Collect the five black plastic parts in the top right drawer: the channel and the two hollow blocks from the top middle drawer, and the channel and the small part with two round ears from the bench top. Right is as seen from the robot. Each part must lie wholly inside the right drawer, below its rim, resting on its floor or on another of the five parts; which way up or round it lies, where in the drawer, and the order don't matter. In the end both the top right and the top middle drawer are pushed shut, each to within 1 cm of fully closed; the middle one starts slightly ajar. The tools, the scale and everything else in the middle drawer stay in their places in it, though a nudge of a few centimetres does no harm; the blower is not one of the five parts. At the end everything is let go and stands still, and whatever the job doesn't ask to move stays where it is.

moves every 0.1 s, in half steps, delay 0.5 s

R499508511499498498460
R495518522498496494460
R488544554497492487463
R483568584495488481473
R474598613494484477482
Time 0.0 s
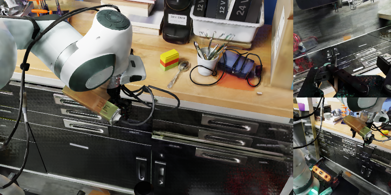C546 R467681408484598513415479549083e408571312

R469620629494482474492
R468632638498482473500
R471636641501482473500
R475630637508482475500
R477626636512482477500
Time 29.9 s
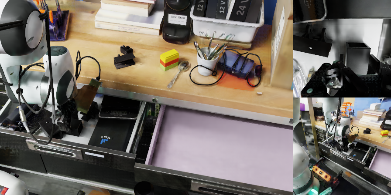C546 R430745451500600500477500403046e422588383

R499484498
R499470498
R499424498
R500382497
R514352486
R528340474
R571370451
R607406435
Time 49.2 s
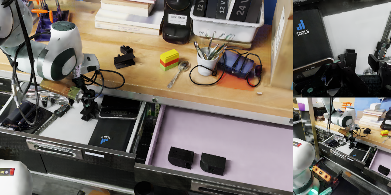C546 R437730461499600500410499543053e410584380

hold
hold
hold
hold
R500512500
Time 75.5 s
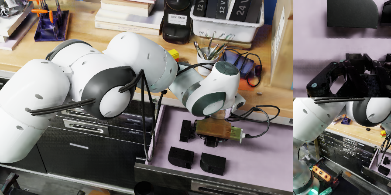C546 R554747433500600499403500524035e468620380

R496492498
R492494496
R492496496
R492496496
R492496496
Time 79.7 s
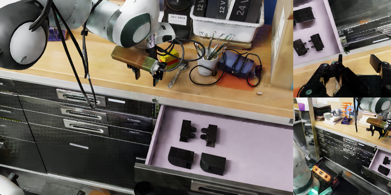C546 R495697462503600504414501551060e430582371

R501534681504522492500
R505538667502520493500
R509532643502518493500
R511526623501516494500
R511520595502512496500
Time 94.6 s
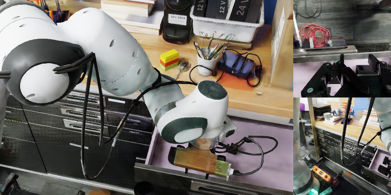C546 R532727386500600498404500529054e450585359

R517532548511496478500
R534520550511498478500
R543510545510498484500
R546504540508500488500
R548502536507500489500
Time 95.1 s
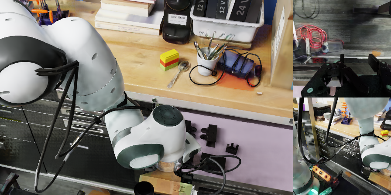C546 R512736380507600501403506524054e445581355

R551502536508500491500
R553504545508500491500
R555506554508500491500
R559508568510500490500
R560508583511500488500
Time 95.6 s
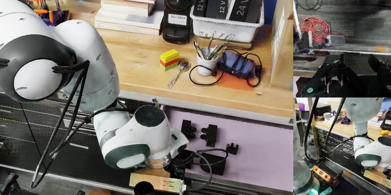C546 R511738387513599505403512523054e446583358

R568508617515498487500
R575506648520498483500
R581506674522498482500
R584504687525498480500
R587504690525498480500
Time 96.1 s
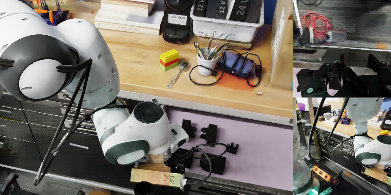C546 R513738392516598508403514522054e447583359

R584502687525498480500
R581502677523500481500
R579502665522500482500
R575504651520500483500
R570506639519502485500
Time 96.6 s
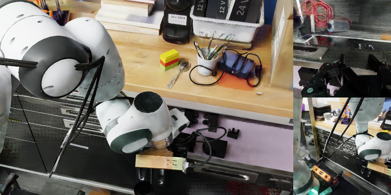C546 R518738414522596517404519520054e451589366

R567506626517502486500
R564506616517502486500
R561506602514502489500
R558504592514504491500
R555504579511504494500
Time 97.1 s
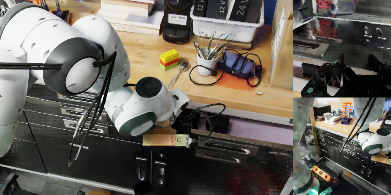C546 R524738436528592526405524519054e453596374

R553504570509504495500
R550504557507504496500
R547504547505504496500
R543506537
R540506529
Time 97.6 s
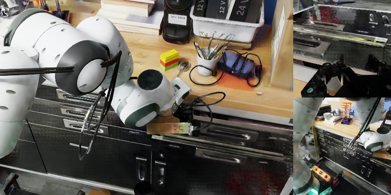C546 R528738452531589532406526520054e455602379

R534506526
R535506523
R535506523
R532504523
R528498524
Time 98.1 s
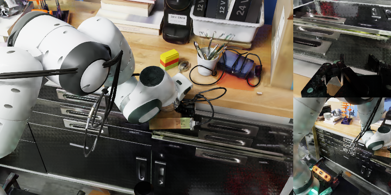C546 R529738456532589533406526520054e455604381

R523492525
R522488523
R519488523
R518488519
R516488513
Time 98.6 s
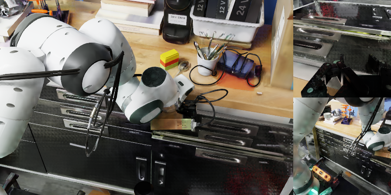C546 R531740456532589532406526522054e456606383

R513490510
R511492507
R508494504
R507494502
R505496503
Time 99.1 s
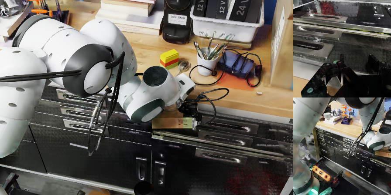C546 R532740459533589533406526522054e456607383

R504496502
R503498500
hold
hold
R500496490500500500530
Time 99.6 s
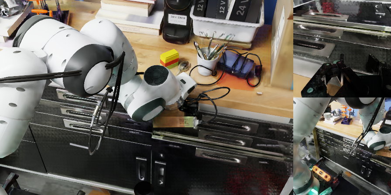C546 R533739459533588533406527523054e456607383

R495492478500500500530
R489478449500500500527
R478464420501500502518
R468446405500500503509
R459428397
R453424409
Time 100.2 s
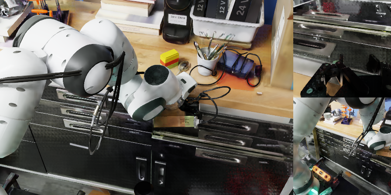C546 R534739459534588534406527522065e456607382

R449428423497496503500
R448446437497494503500
R451464447495494504500
R457482458495494504500
R462492464495496504500
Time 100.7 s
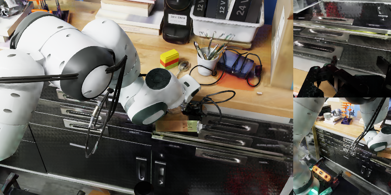C546 R536733451535587534407528525083e457602377

R465498470495496504500
R467500473495496504500
R470498473495496504500
R470498473495496504500
R472498476497496505500
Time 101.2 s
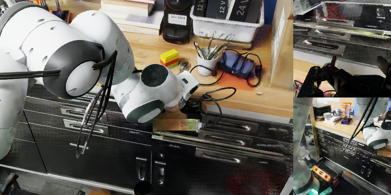C546 R534724445536587535407528525083e454594370

R478498479
R486500486
R492502494
hold
R499504506
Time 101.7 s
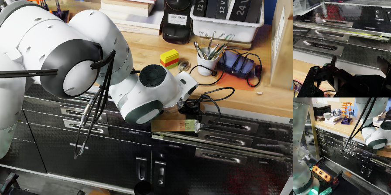C546 R532724443535587535407528523083e453592369

R502504506
R504502505
R505502503
R505502503
R505502503
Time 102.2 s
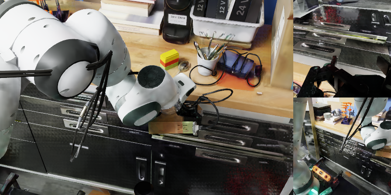C546 R529723441533588534406527521083e452590367

R505502503
R505502503
R505502503
R505502503
R505502503
R504504502
R504504502
R503504500
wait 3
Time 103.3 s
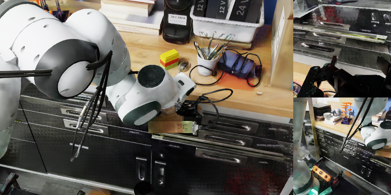C546 R529723441533588534406526522083e452590367

hold
hold
hold
hold
hold
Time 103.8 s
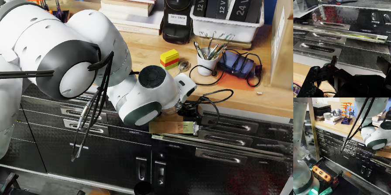C546 R530724441533588534406526522083e453591367

hold
hold
hold
hold
hold
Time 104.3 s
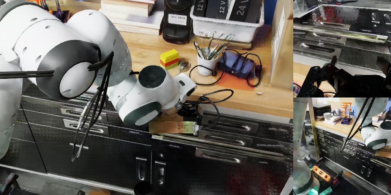C546 R530724441533588534406526522083e453591367

hold
hold
hold
hold
hold
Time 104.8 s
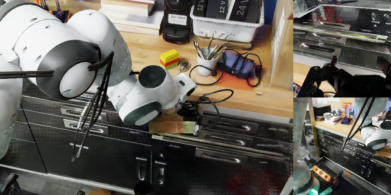C546 R530724441533588534406526522083e453591367

done
